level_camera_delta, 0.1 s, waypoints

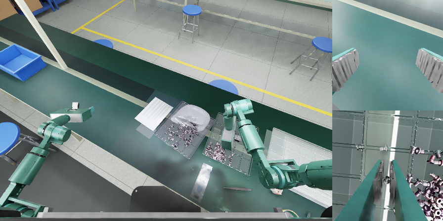R 353 824 329, 31 94 -13, -38 0 -92, 9. L -456 738 502, 2 65 76, 100 -2 -1, 80. Base. Camera 842, 0 83 56, 100 0 0

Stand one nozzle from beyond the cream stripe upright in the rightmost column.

R505482505501501500496 L500500500500500500500 B500500500
